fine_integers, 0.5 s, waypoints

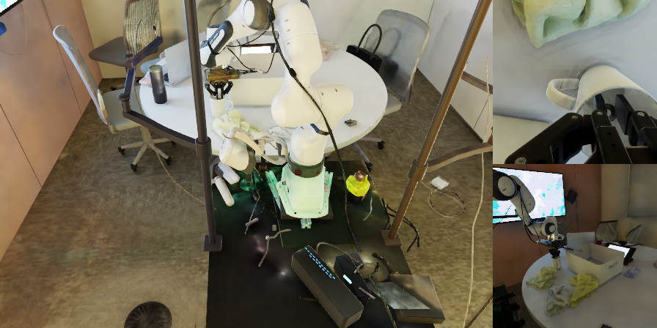R 575 325 72, -2 0 -100, -18 98 0, 17. Camera -951 201 955, 76 0 -64, 0 -100 0
57512,32479,7246,2851,-31088,6,1744

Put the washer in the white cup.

58679,33371,6212,2786,-31312,-44,0
